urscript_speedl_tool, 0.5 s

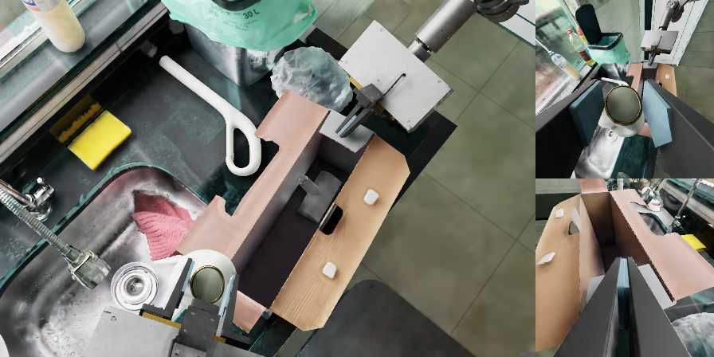R 124 712 331, -62 57 -53, -66 -1 75, 0. L -58 483 58, 14 53 84, 93 21 -29, 38. Camera 940, 0 94 33, 100 0 0

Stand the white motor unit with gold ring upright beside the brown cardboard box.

speedl(in_tool([0.000, 0.000, 0.000, 0.00, 0.00, 0.00]), a=5) # right
rq_move(255) # right
speedl(in_tool([-0.061, -0.104, -0.104, 0.14, 0.13, 0.57]), a=5) # left
rq_move(255) # left
